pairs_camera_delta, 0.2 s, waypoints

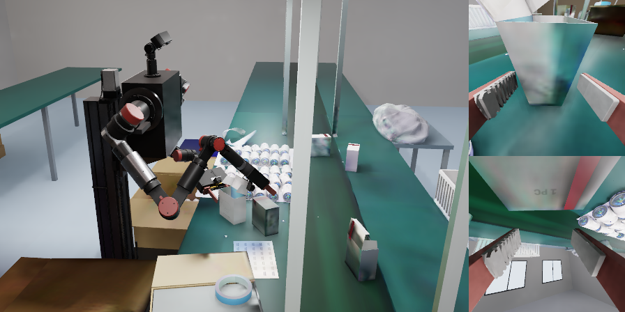R 130 125 1708, 64 57 52, -41 -32 86, 59. L -43 172 1873, 51 60 -62, -84 19 -51, 70. Camera 871, 0 -94 -34

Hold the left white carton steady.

R: position x=-1 y=+3 z=-1 rotation rx=-0.2 ry=+0.1 rz=+0.2 grip=-1 | L: position x=+4 y=+3 z=-3 rotation rx=-0.1 ry=-0.2 rz=-0.1 grip=-1
